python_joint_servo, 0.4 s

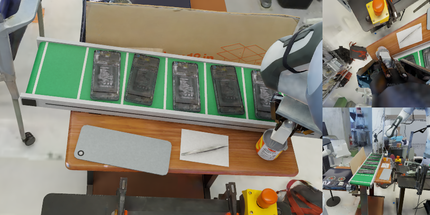R joints -23 15 -7 -133 2 148 -1, 452 -264 123, -1 0 -100, 51 86 0, 31. Camera 1 200 893, 54 -18 -82, -9 -98 15
arm.servo_j([-0.404, 0.267, -0.121, -2.316, 0.040, 2.588, -0.025])
arm.gripper.move(0.031)

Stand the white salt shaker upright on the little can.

arm.servo_j([-0.408, 0.318, -0.116, -2.303, 0.050, 2.631, -0.030])
arm.gripper.move(0.015)
